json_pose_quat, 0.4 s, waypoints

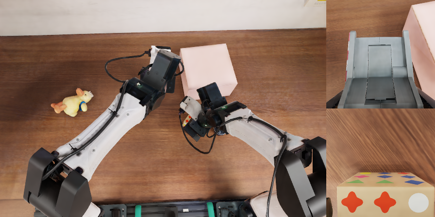R 306 -94 36, 22 29 -93, 78 -62 -1, 88. L 424 24 182, 69 -9 -72, -13 -99 0, 53. Camera 68 27 788, 37 -1 -93, -4 -100 0
{"right": {"position": [0.306, -0.094, 0.036], "rotation": [0.086, -0.885, -0.425, -0.167], "gripper": 0.088}, "left": {"position": [0.424, 0.024, 0.182], "rotation": [0.023, 0.925, -0.062, 0.374], "gripper": 0.053}}

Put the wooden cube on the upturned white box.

{"right": {"position": [0.304, -0.095, 0.033], "rotation": [0.079, -0.888, -0.422, -0.164]}, "left": {"position": [0.424, 0.024, 0.181], "rotation": [0.019, 0.926, -0.060, 0.373], "gripper": 0.012}}
